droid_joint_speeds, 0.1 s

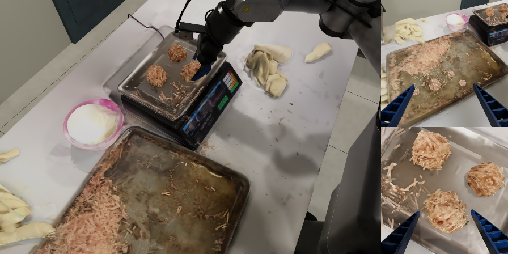R joints -98 -64 76 -73 83 -68 98, 560 -206 136, 38 18 -91, 44 -90 0, 90. L joints 44 59 90 -122 -56 -81 -68, 243 414 269, 75 -31 -58, -37 -93 1, 101. Camera 288 341 770, 24 -46 -86, -87 -48 2

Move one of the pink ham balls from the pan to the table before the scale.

[0.03, 0.01, 0.01, -0.01, 0.01, 0.04, 0.01, 0.13, 0.00, 0.00, 0.00, 0.00, 0.00, 0.00, 0.00, 0.00]
